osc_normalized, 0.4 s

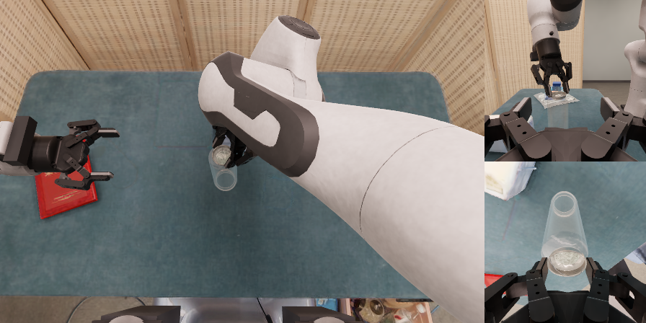R 425 11 220, -23 37 -90, -86 -51 1, 47. L 395 237 277, 2 -100 0, -100 -2 0, 85. Camera 154 -24 860, 36 -1 -93, 1 -100 1

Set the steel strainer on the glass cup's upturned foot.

[0.001, -0.001, -0.001, 0.008, 0.001, -0.001, -1.00, 0.000, 0.000, 0.000, 0.000, 0.000, 0.000, -1.00]
